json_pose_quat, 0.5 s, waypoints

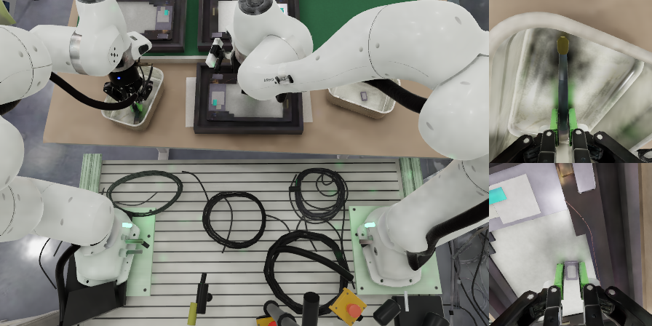R 386 -11 36, 0 0 -100, 97 -25 0, 16. L 336 318 18, -26 -1 -96, 4 -100 0, 10. Camera -144 10 973, 31 0 -95, 0 -100 0
{"right": {"position": [0.386, -0.011, 0.036], "rotation": [0.002, 0.790, 0.613, 0.001], "gripper": 0.016}, "left": {"position": [0.336, 0.318, 0.018], "rotation": [0.004, 0.991, 0.018, -0.132], "gripper": 0.010}}

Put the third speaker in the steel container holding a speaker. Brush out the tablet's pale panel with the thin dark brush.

{"right": {"position": [0.385, -0.026, 0.065], "rotation": [0.001, 0.807, 0.590, -0.001], "gripper": 0.000}, "left": {"position": [0.336, 0.313, 0.068], "rotation": [0.007, 0.991, 0.005, -0.131], "gripper": 0.000}}
